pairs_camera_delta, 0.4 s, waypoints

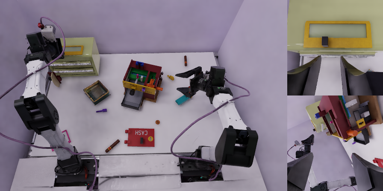R 180 -70 898, -60 -31 74, 19 85 50, 75. L -450 -231 949, -4 -49 87, 100 -3 4, 37. Camera 958, 1 -51 -86

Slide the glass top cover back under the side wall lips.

R: position x=+0 y=+0 z=+0 rotation rx=+0.1 ry=+0.0 rz=+0.0 | L: position x=-16 y=-8 z=+8 rotation rx=+0.4 ry=+0.1 rz=-0.2 grip=+1
